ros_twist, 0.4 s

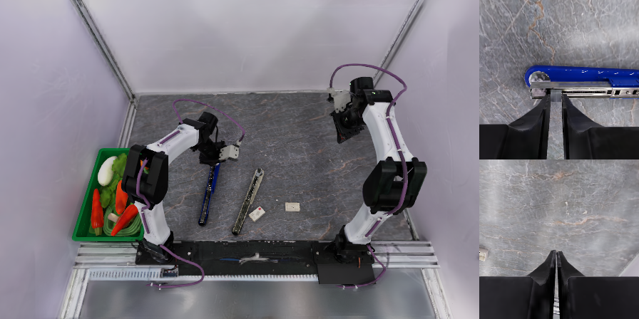R 361 -312 179, 31 12 -94, 35 -94 0, 0. L 337 146 55, 0 -36 -93, -99 13 -5, 10. Camera -162 16 963, 49 3 -87, 0 -100 -3

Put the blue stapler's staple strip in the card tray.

right_twist: {linear: {x: 0.000, y: 0.000, z: 0.000}, angular: {x: 0.00, y: 0.00, z: 0.00}}
right_gripper: {position: 0.000}
left_twist: {linear: {x: -0.057, y: -0.105, z: 0.027}, angular: {x: -0.05, y: 0.02, z: 0.58}}
left_gripper: {position: 0.005}
